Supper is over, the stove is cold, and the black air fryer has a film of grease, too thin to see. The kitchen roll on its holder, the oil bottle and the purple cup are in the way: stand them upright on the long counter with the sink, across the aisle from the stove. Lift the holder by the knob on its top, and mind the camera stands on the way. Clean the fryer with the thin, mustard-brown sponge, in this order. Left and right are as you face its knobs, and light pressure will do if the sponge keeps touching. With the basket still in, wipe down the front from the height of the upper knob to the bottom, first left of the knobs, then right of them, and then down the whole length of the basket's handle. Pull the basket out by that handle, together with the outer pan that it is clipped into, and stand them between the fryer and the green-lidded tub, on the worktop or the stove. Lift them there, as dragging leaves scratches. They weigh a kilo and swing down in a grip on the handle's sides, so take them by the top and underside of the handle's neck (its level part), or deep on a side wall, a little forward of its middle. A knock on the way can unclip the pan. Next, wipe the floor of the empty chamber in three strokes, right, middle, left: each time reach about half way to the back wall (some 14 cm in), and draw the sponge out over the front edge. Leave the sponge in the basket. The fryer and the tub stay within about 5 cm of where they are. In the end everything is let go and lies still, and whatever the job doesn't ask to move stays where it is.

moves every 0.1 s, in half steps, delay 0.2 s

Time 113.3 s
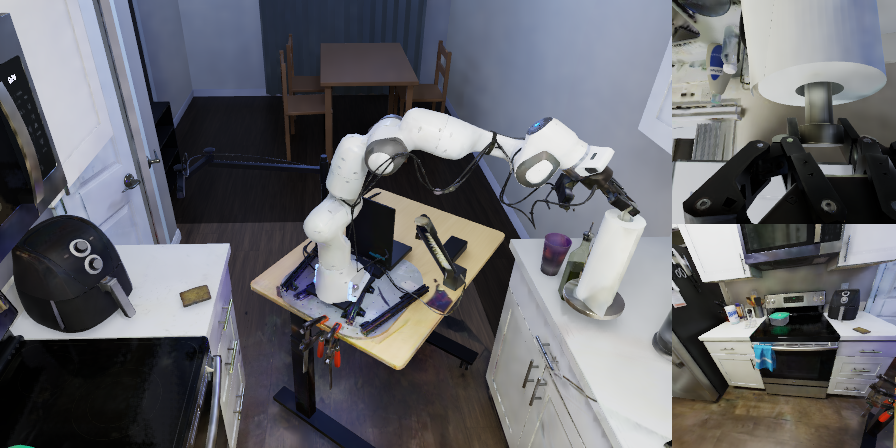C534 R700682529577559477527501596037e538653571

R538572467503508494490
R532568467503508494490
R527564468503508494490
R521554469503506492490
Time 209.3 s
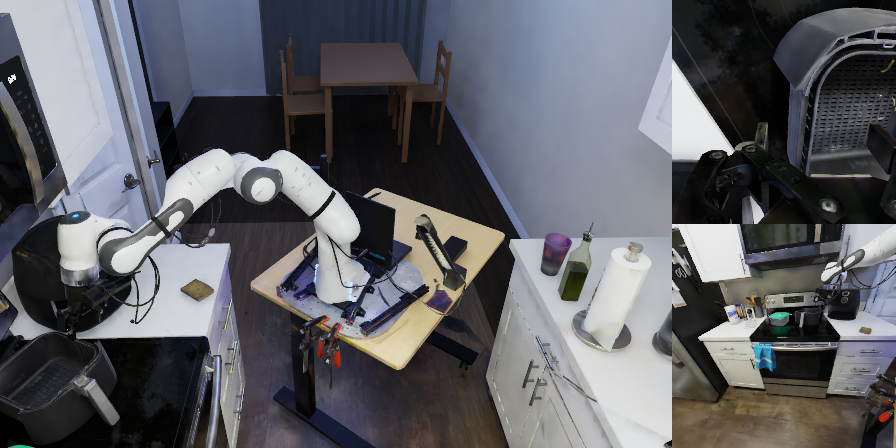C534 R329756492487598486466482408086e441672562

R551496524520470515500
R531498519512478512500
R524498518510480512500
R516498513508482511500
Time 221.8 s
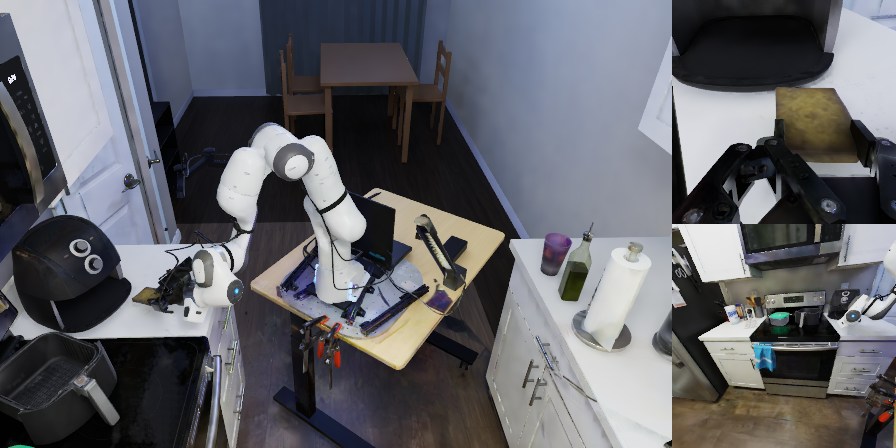C534 R353777554415538538541502591058e462654565

R482498499
R486500500
R494500497
R499500496
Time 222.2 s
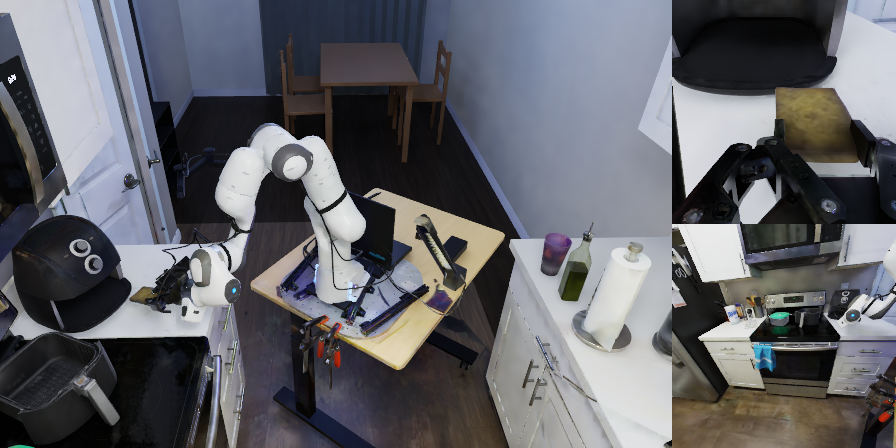C534 R351777554415538537541501591058e462654565

R503500494
R503500496
hold
hold
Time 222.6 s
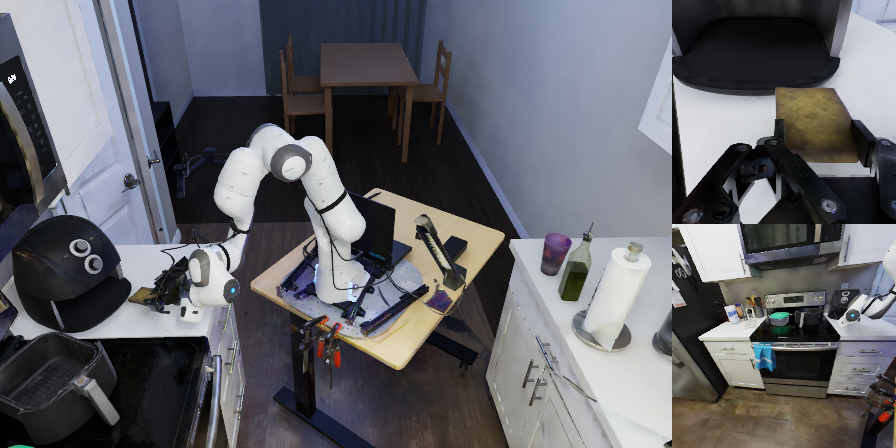C534 R350777553415538537540500592058e461654565

R501498504
R502498502
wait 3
R480500511502500502490
R456500519
R431502530503500507490
R411504537505500509490
R420510532503500509490
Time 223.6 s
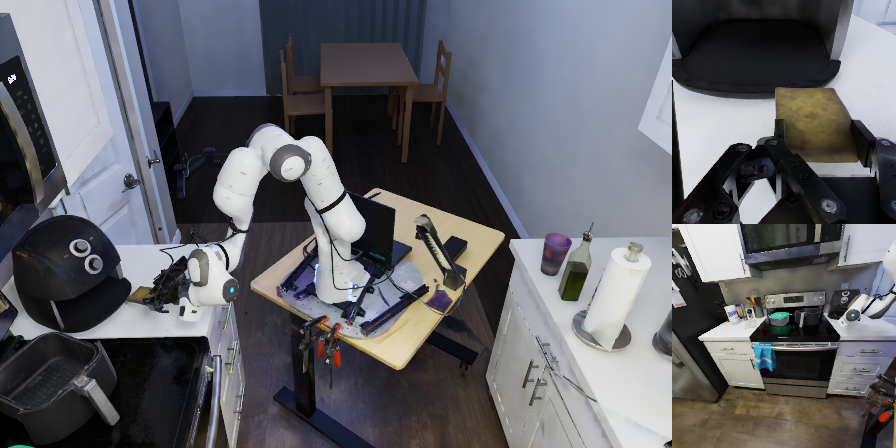C534 R349777554415537537539500592058e460654565

R418514532
R414516531
R412514531
R406512532
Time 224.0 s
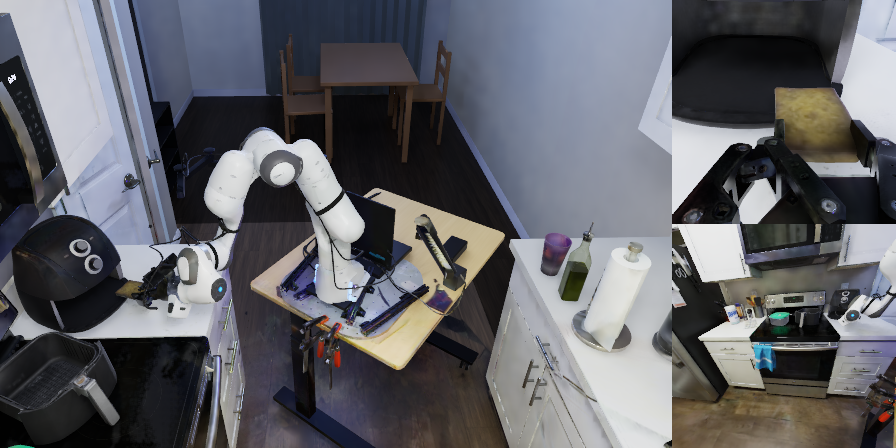C534 R337776560413532538540498592058e454658565

R402512531
R398514531
R420514520
R418518519
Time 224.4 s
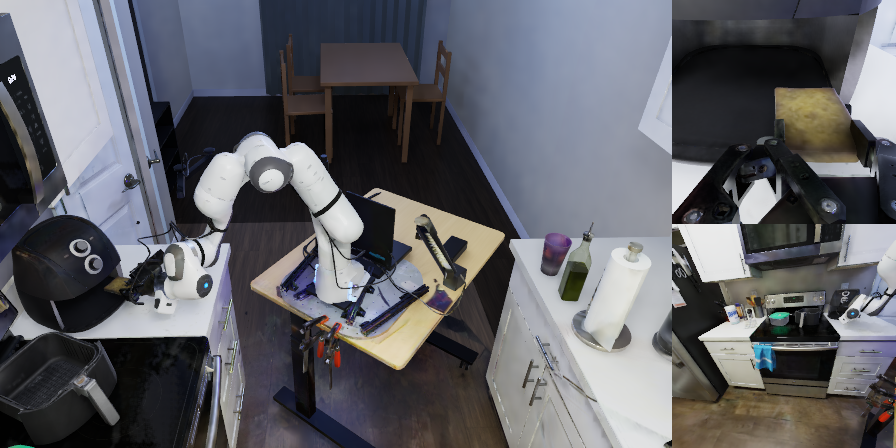C534 R325777566413532538540500592058e448663566

R416520521499498496490
R411520522499498494490
R420528522
R430536517
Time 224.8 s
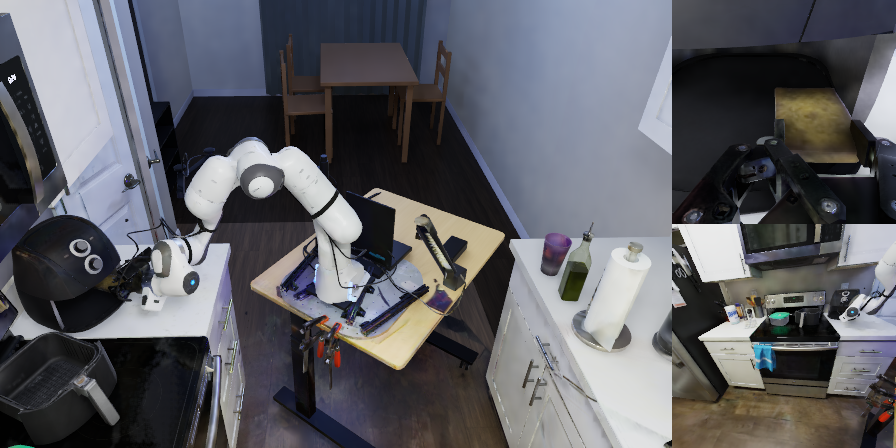C534 R314778570414533538541500591058e442668567

R452538507
R470536497
R490526488
R504520485
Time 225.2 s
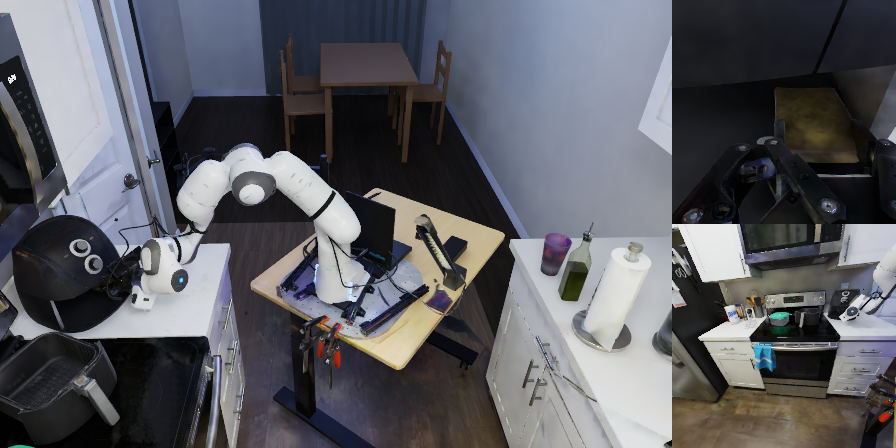C534 R306781574414534538541500591058e437673568

R528516474
R552516466
R578514454
R604514444
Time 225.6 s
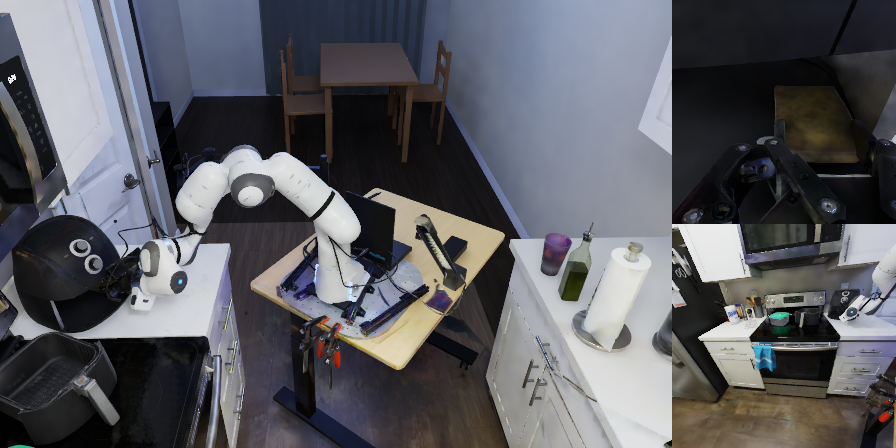C534 R306782574414534538541500591058e437674568

R601514447
R613514449498498502490
R621512452501498508490
R601512463501500506490
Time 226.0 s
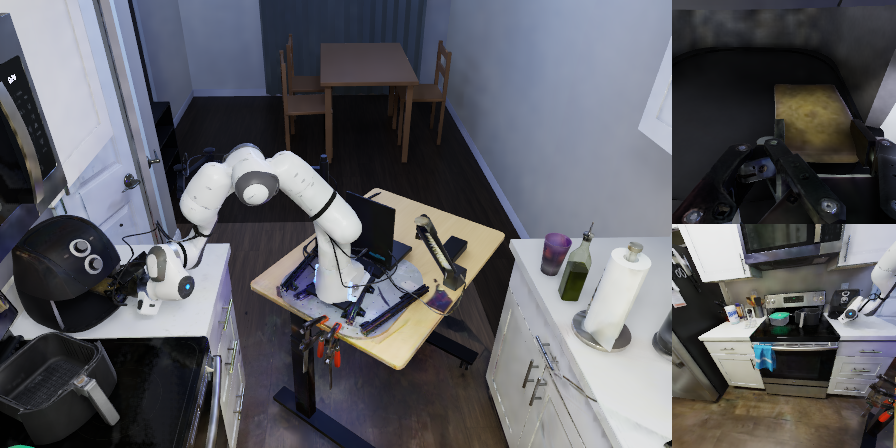C534 R312782569413532538540499592058e440671565

R607510462499498506490
R611508461
R600506469498500502490
R607502466
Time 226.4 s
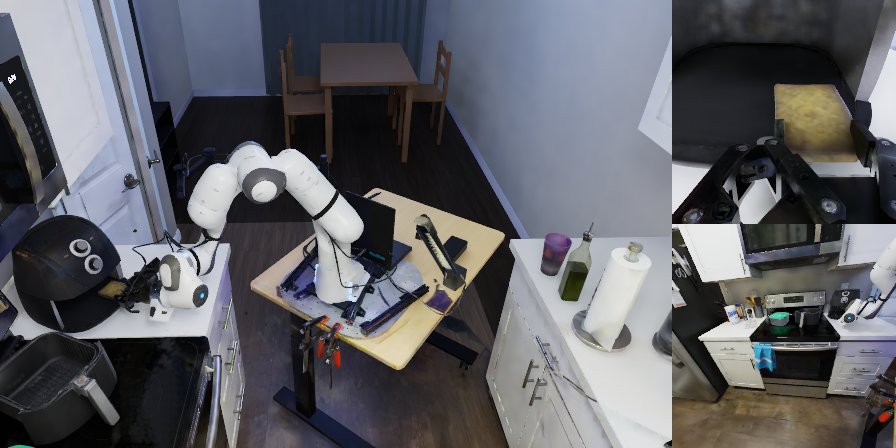C534 R323782564412528538540499592058e444668562

R612502467
R597500475
R572488465
R548478455496504497490
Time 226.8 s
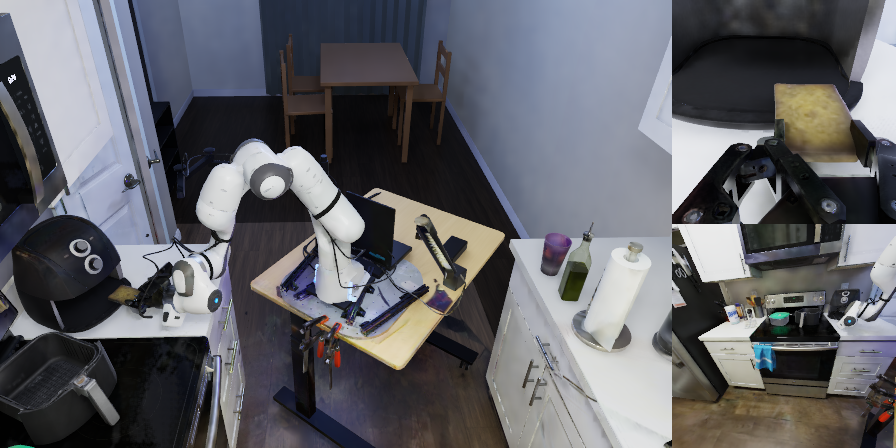C534 R333783558411527537538499593058e449665561

R505472452496506497490
R471470453499506496490
R453472462499506496490
R431484475497504493490
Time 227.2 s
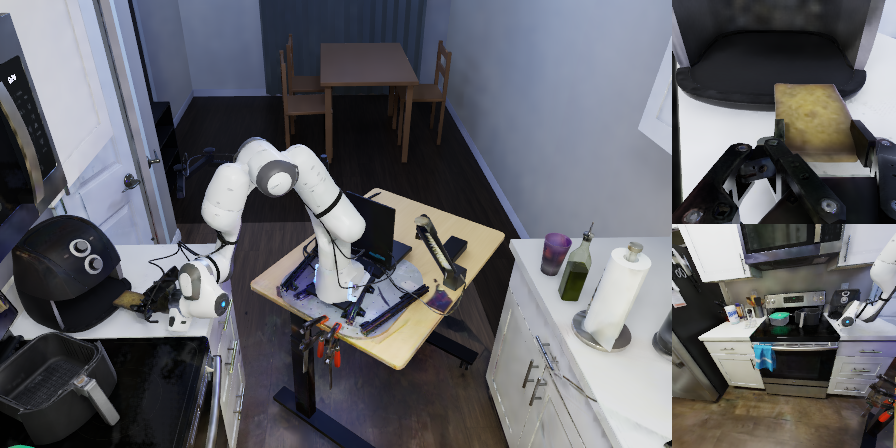C534 R338782552411529536537500593058e452663560

R417496489497504493490
R405508501497504491490
R420514506497506491490
R421518514498504489490
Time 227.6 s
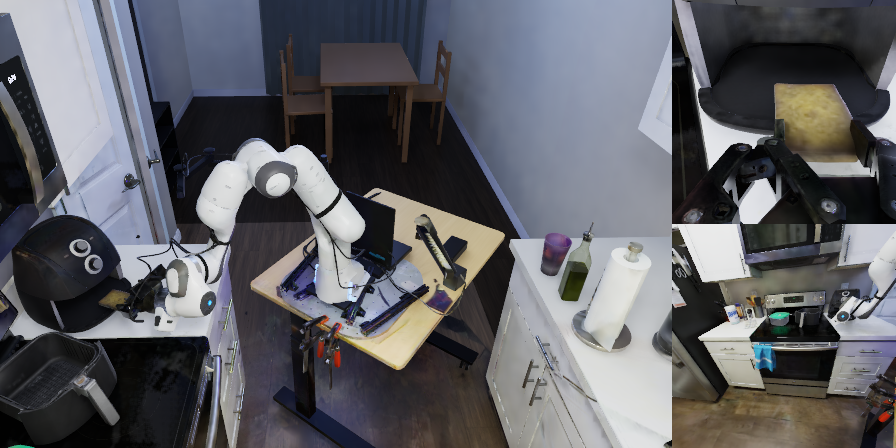C534 R331776547411529536537500593058e451663560

R418518519496504487490
R411516526494504487490
R426514523496504489490
R423518524495504491490
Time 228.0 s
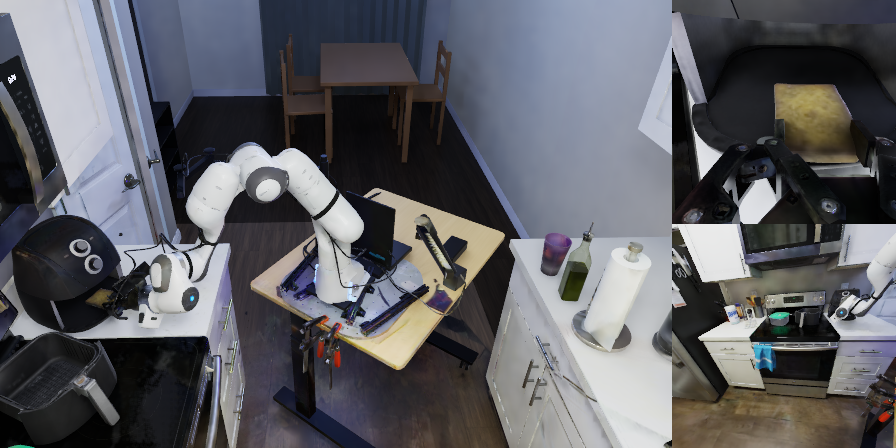C534 R317777550413533536538500592058e445668561

R422526522495502491490
R430528517497502491490
R437534514497502493490
R448542510
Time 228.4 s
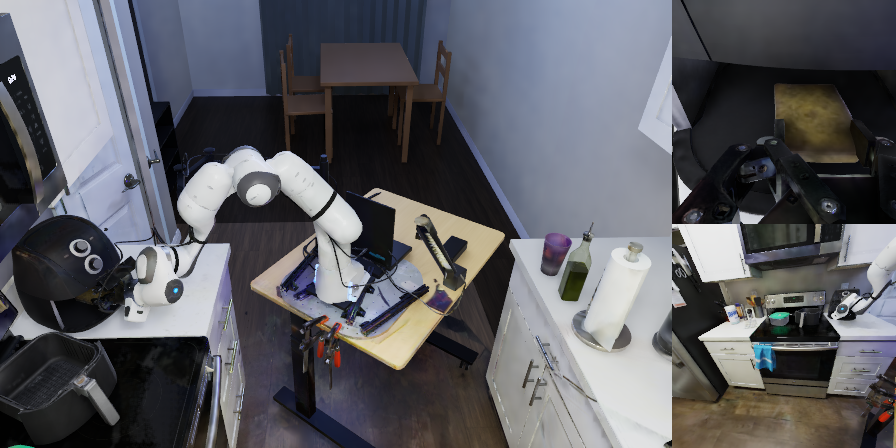C534 R308777554414537536539500592058e440672564

R464540500
R476538496
R494528489
R506520485
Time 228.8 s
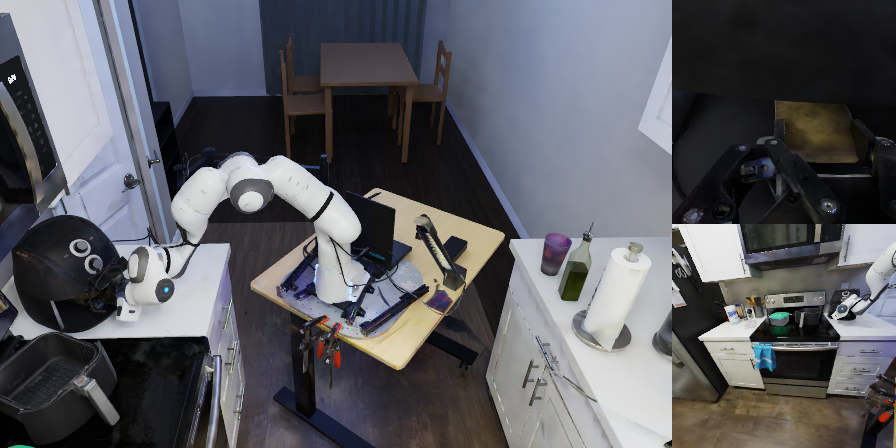C534 R301781558415538536539500592058e435678565

R530516476
R550516467
R576516457
R601516447
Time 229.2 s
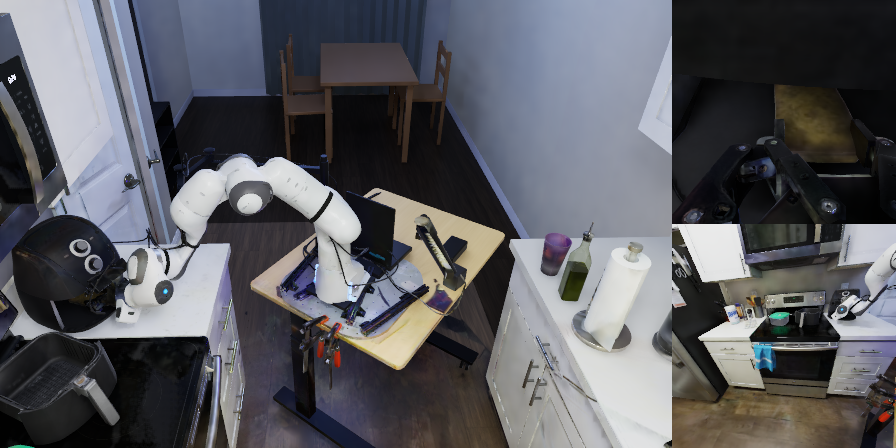C534 R300782557415538536539500592058e434679564

R622514442500502502490
R635514442501502506490
R614514459501502506490
R613512463501500508490
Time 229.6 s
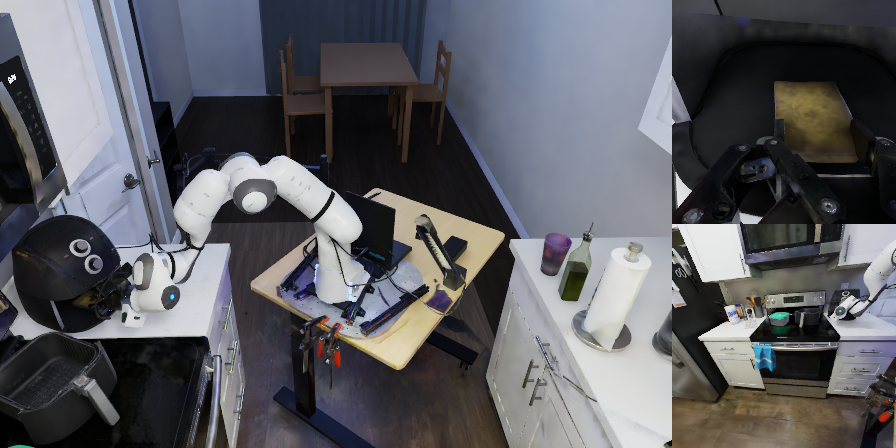C534 R307782552414536537539499592058e438676562

R615510465502500511490
R601508473502500511490
R606504470501500508490
R611500467
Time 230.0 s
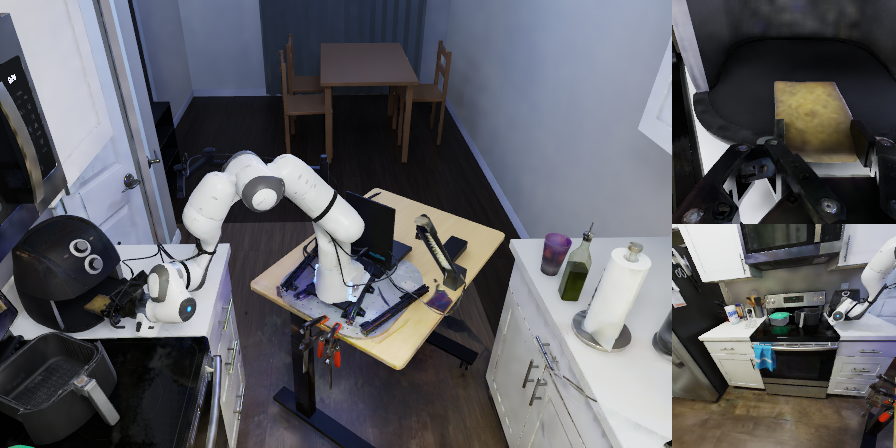C534 R317782547413531538540499592058e442673558

R593500474
R570488465
R545474457
R503468456496504499490
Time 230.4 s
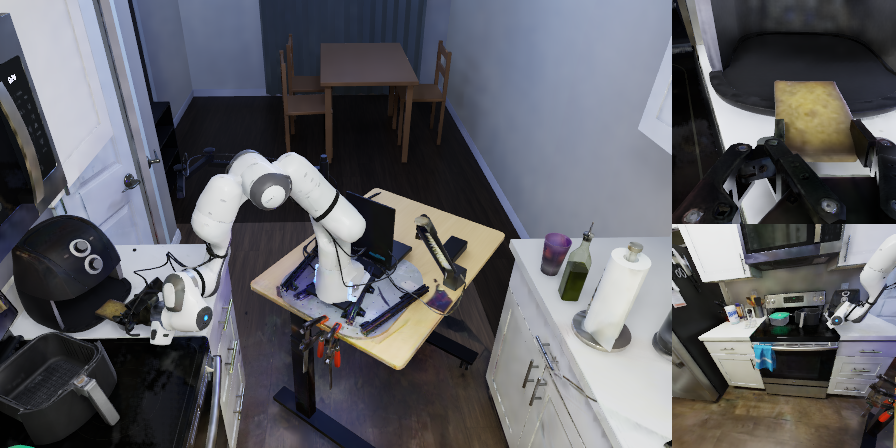C534 R328783541412528537539499592058e447670555

R468466457496506497490
R451472464499506496490
R431484475499506494490
R417500487497504491490
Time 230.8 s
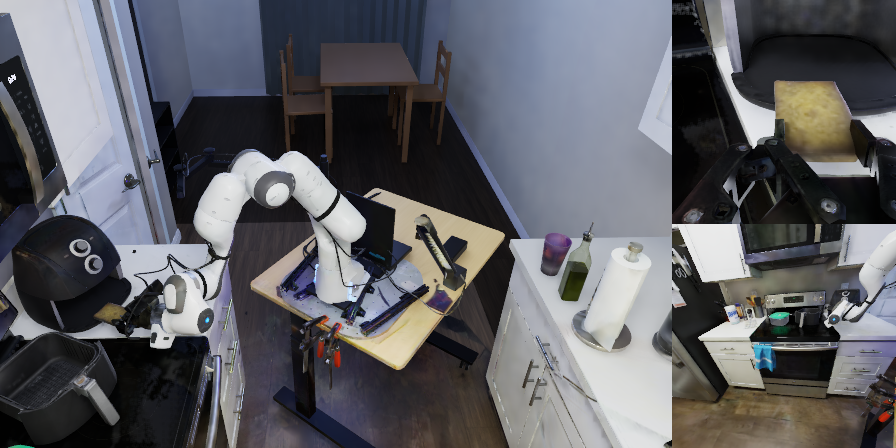C534 R330779534411528536538500593058e448669554

R403512497497504491490
R421518502497504491490
R420520510494504487490
R419522514491504480490
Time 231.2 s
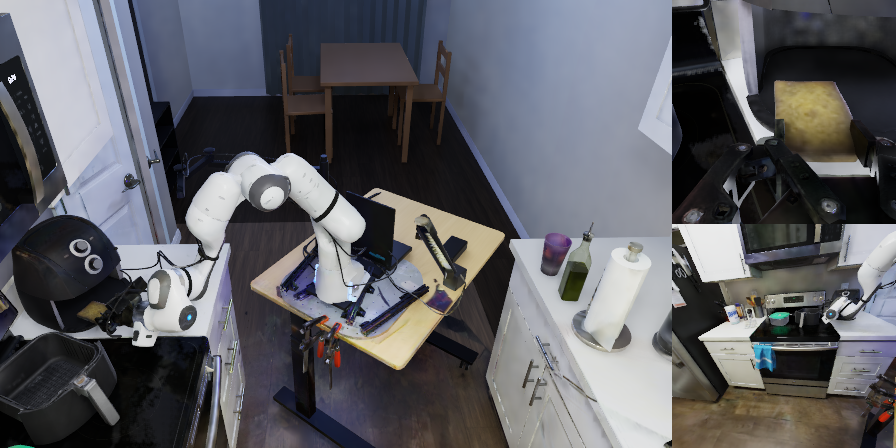C534 R319776532412530536538500592058e445672555

R412518521490502476490
R427514515491502480490
R424520518492502485490
R425528516494500489490
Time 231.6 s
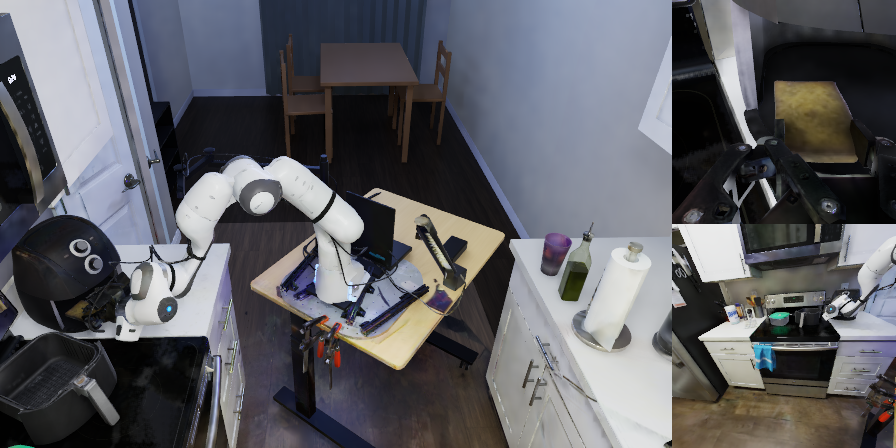C534 R309777535414537536539500592058e440676557

R443532503495500491490
R451540500497500493490
R460546496
R471544489
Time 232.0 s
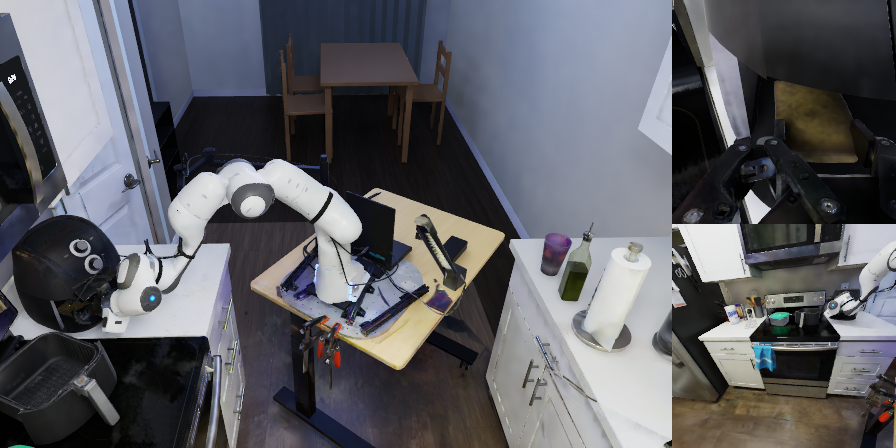C534 R297778541417542536539500592058e434681561

R480540489
R497530483
R509522479
R531520472
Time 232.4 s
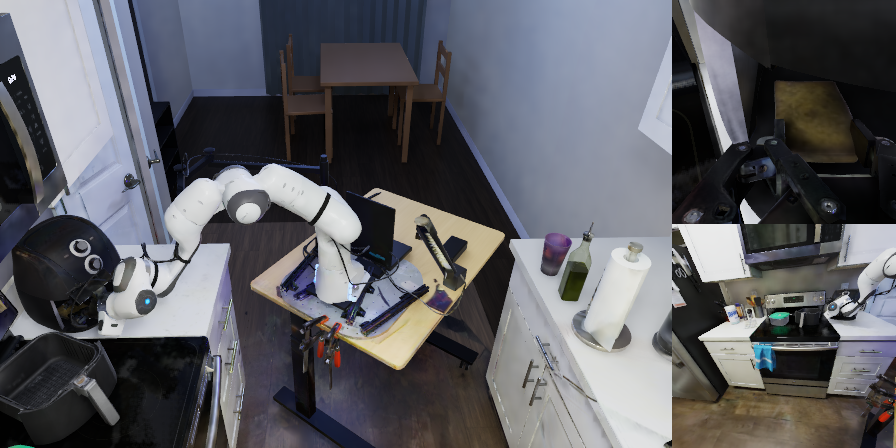C534 R294782542417542536539499592058e431686561

R548518463
R572518455
R595518448
R616516443498502502490
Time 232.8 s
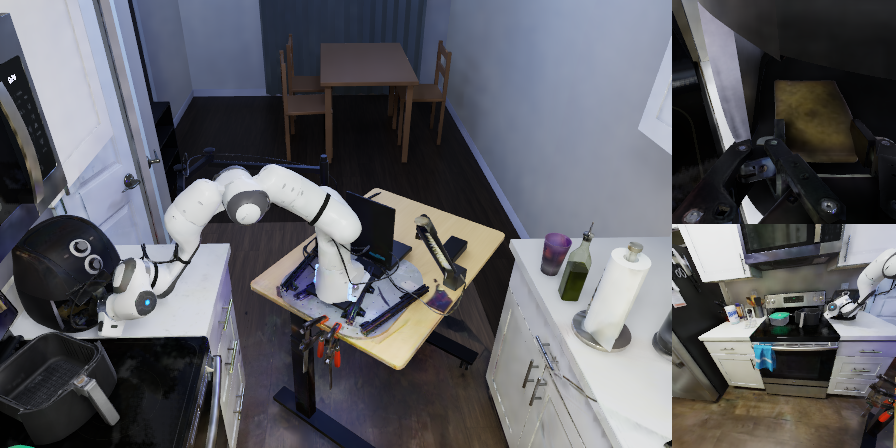C534 R294782541417542536539499592058e432686561

R631516442501502508490
R610516457501502506490
R613512461503502509490
R612510467502500511490
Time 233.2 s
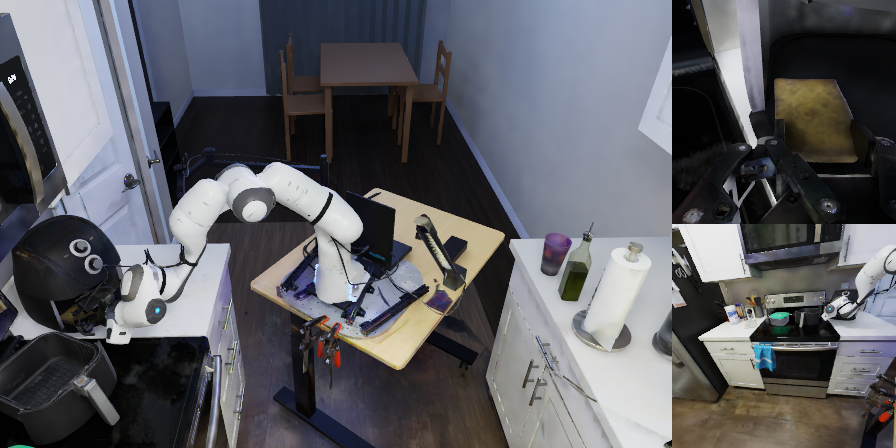C534 R303782534416540536539499592058e436682557

R601508475502500511490
R599504477502502512490
R590502480502502511490
R584500483502502511490
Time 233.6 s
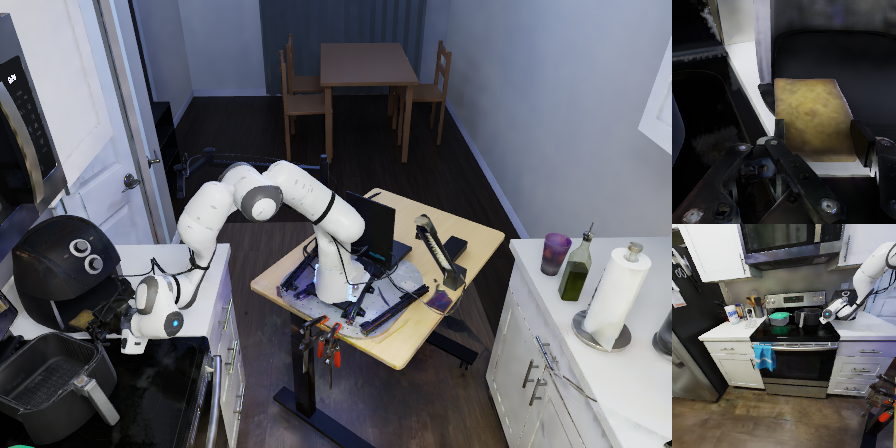C534 R313783529414535537539499592058e440679553

R573496485500500510490
R556492493500500510490
R547488495499500508490
R541484498499500506490
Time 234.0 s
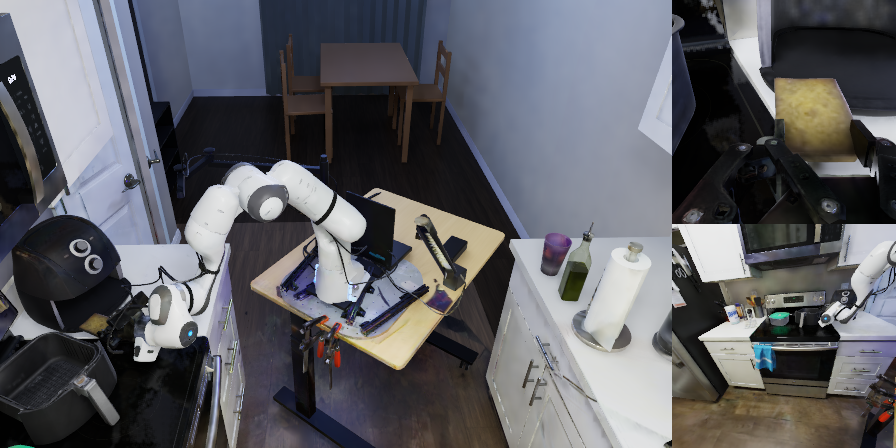C534 R322784525413530538539498592058e444677550

R537482498
R537482498
R537482496
R537482496
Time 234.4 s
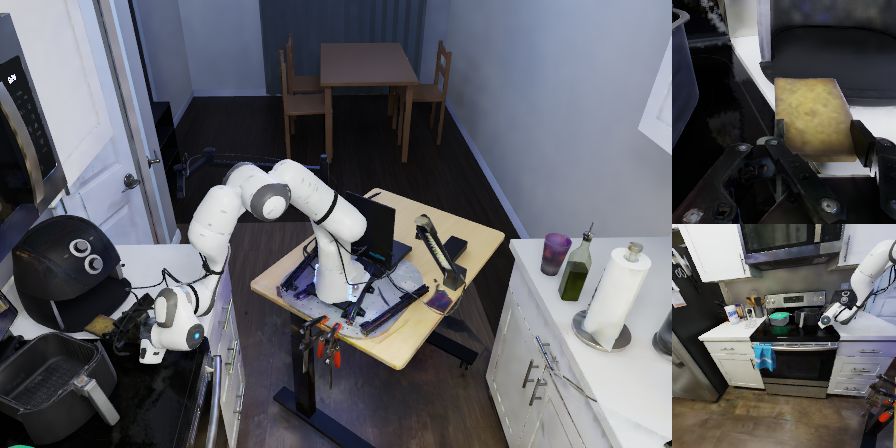C534 R327784524412530538539499592058e446676549

R535484497
R528484500
R524486502
R522486503
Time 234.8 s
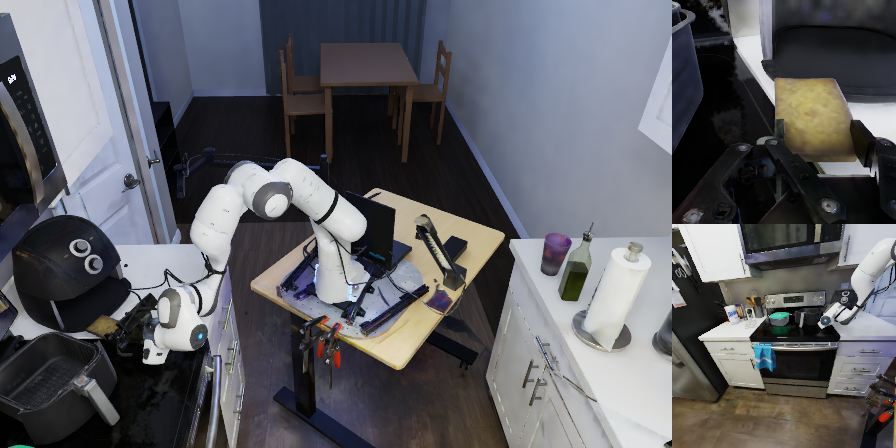C534 R329784523412529537538499592058e447675549

R519486505
R519486505
R518488503
R512492502
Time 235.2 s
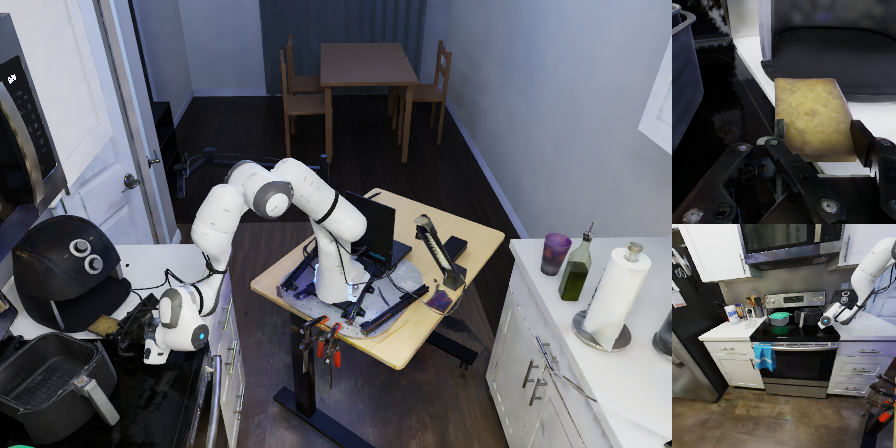C534 R330783523412529537538499592058e447674549

R506494503
R499498504
R497500504
R495502503
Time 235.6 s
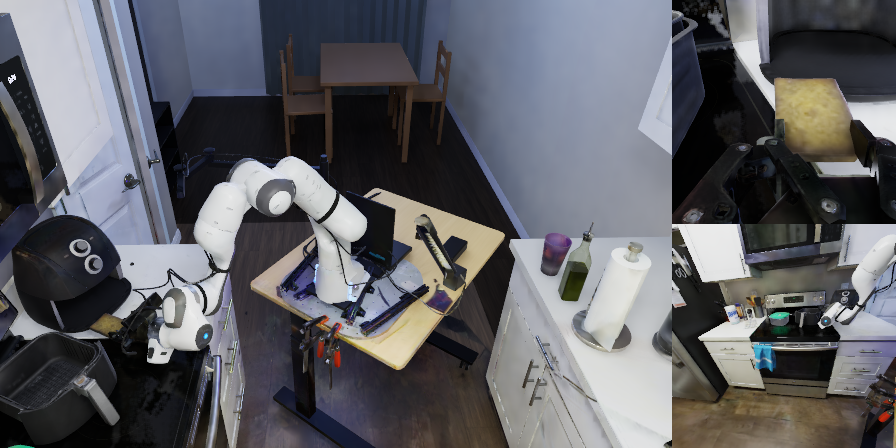C534 R332782523411528537539500592058e449673549

R498504500
R498504498
R498504498
R498504498
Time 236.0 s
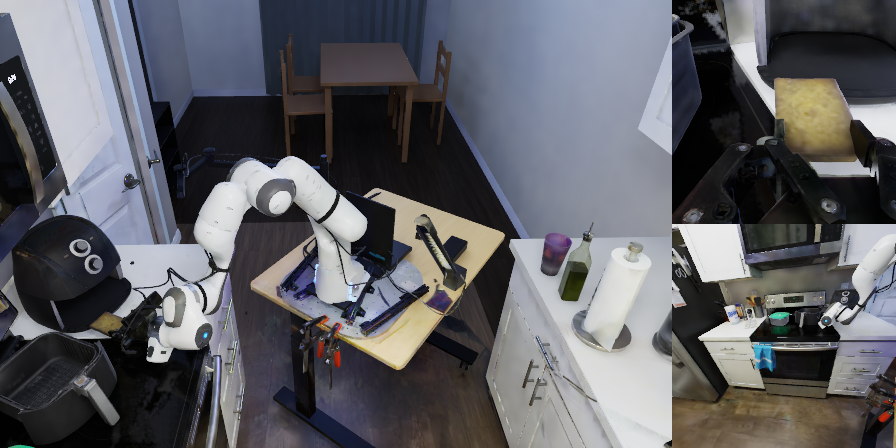C534 R332781524411527538539500592058e449672549

R498504498
R498504498
R498504498
R502480498497498493490
R509456497496496487490
R517418497493492479490
R526384500493488470490
R534354503489484464490
R541338507490480460490
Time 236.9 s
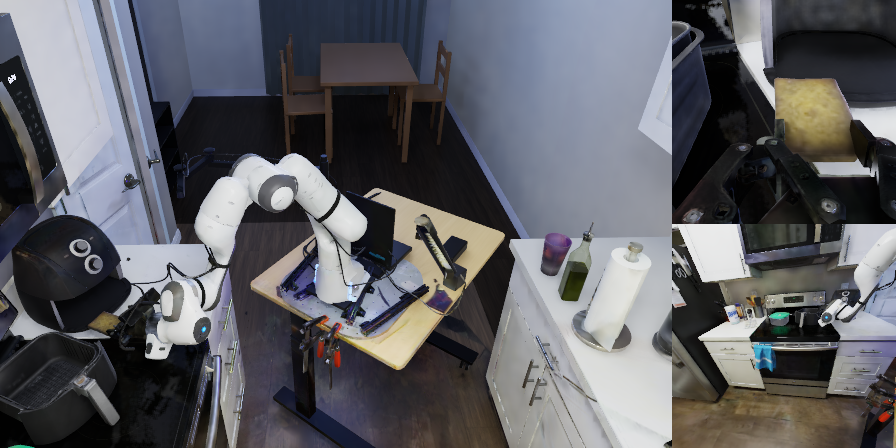C534 R332777521412532535537501593058e452668551

R534348491490476460490
R524366473492474460490
R506410448497472465490
R489450429500472472490
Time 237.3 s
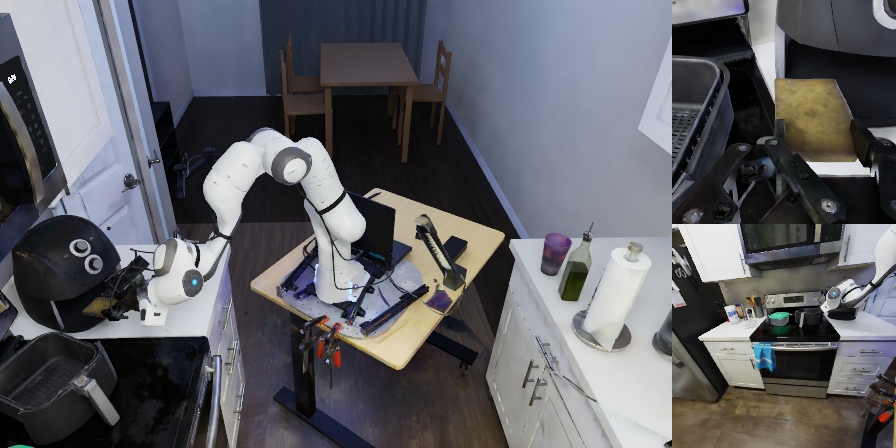C534 R334754519417550525530502595058e461655563

R470478418502474476490
R455498412501476478490
R442506406501476480490
R432512402501476482490
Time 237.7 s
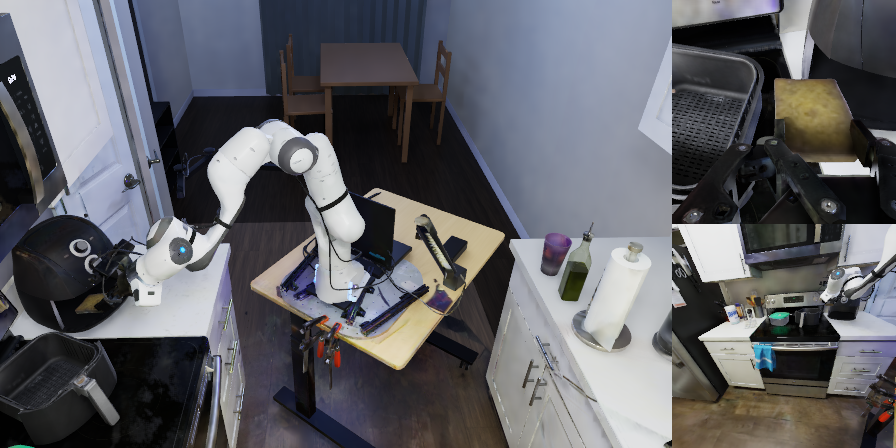C534 R335744510423562514519501598058e464652567

R439512424502480488490
R437512423502480488490
R436510419500480486490
R433508409501478484490
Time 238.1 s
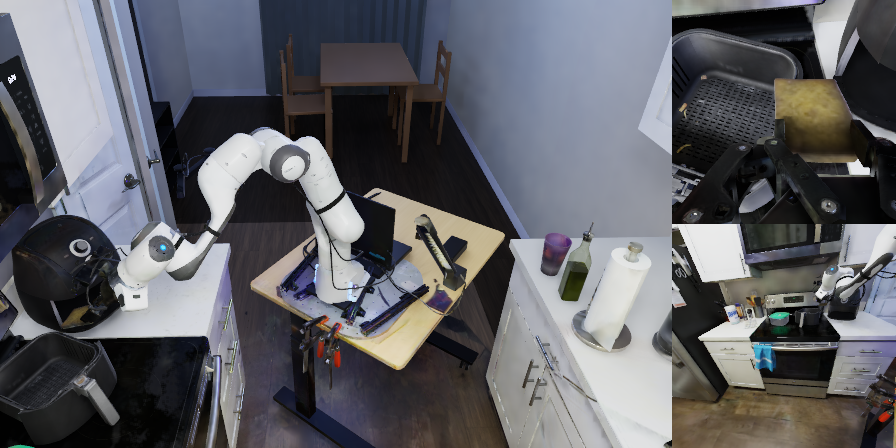C534 R330744499427568508510499599058e458656564

R441506426500482488490
R439512428500482488490
R437516427502484486490
R434516421502482484490
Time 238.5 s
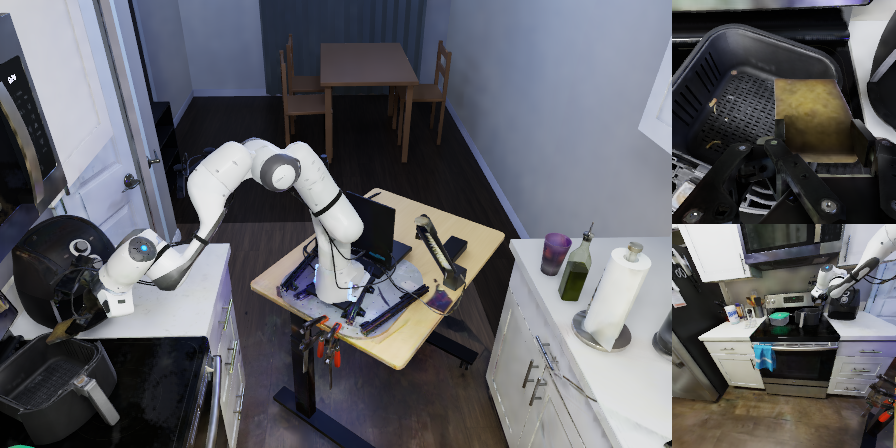C534 R324744487431572501501500600058e451663561

R429532422500484486490
R426552428500484486490
R433554449500488490490
R438572468499492492490
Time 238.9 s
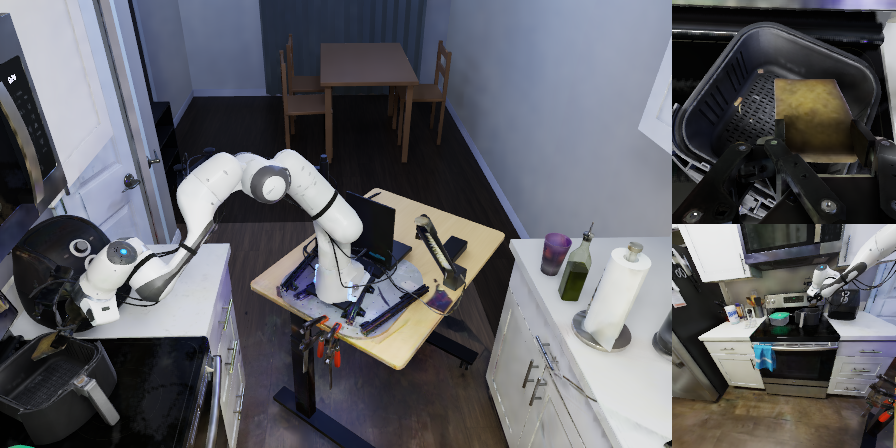C534 R319746478435576497494500600058e445670557

R442582483499494494490
R453570493501496494490
R454576495
R454578495
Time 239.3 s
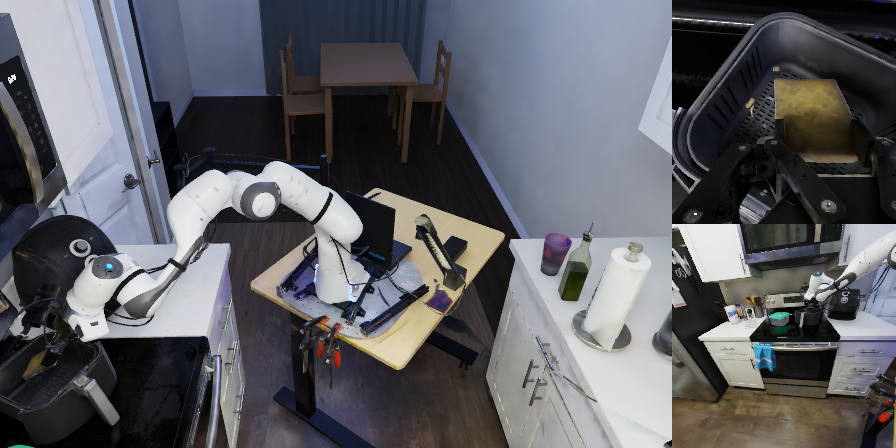C534 R313755471438578494490500599058e438682553

R458576495
R460574496
R466562495
R470554495
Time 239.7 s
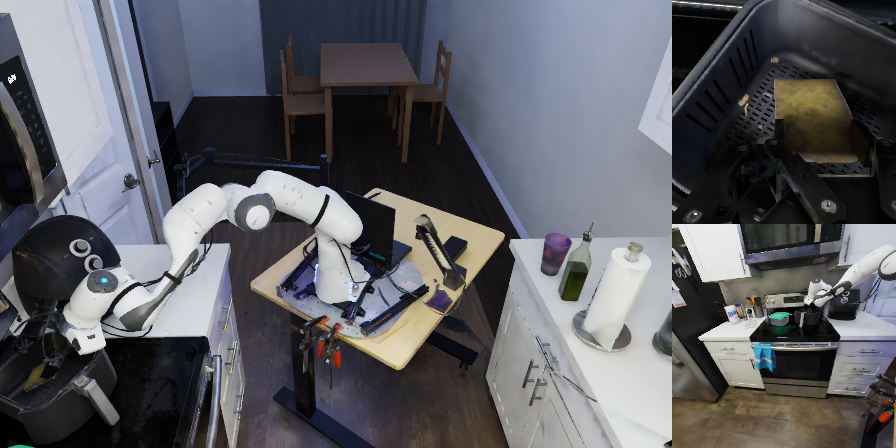C534 R309766471439579494490499599058e434691551

R474548496
R478546499
R478532501
R477518503501498506490
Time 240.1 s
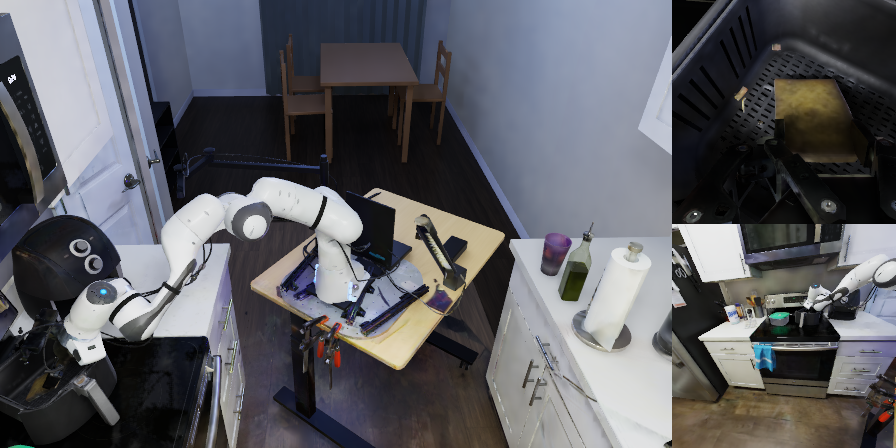C534 R308777470441580494490500599058e432698550

R477506504501498506522
R479506505501498506522
R481506507501498504522
R481506507501498504514
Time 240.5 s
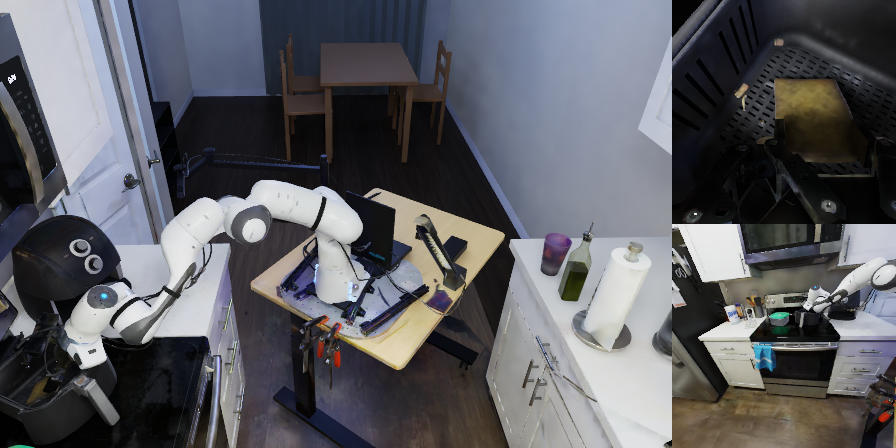C534 R308779469441580493489501599061e431700550

R483504507501500504505
R487502504
R491500503
R496498501
